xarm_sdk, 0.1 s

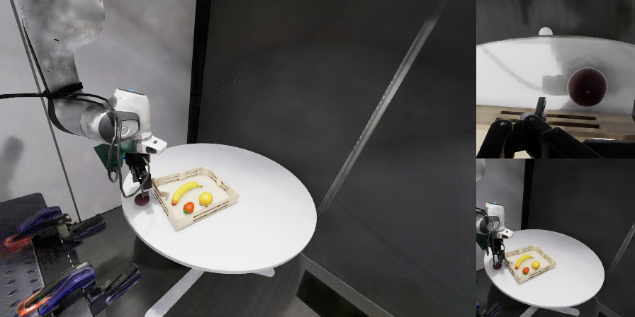R 425 100 91, 1 0 -100, 13 99 0, 88. Camera 194 -429 532, 77 47 -44, 59 -78 20
arm.set_servo_cartesian([424.6, 100.3, 90.6, 179.8, 0.5, 172.5])
arm.set_gripper_position(850)

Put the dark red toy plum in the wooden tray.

arm.set_servo_cartesian([428.1, 109.2, 45.9, 179.8, 0.1, 172.5])
